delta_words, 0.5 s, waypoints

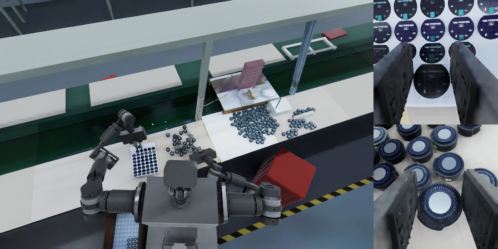R 78 1232 529, -35 70 62, 92 11 39, 28. L -315 1215 547, 17 94 -28, -97 11 -19, 23. Camera 1278, 1 86 52, 100 -1 0

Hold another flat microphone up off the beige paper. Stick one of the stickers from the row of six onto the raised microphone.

R left 35 up 70 away 5 tipnear 16 cw 3 tipleft 30 close 6 L right 88 up 67 near 13 tipaway 6 cw 4 tipright 26 close 5
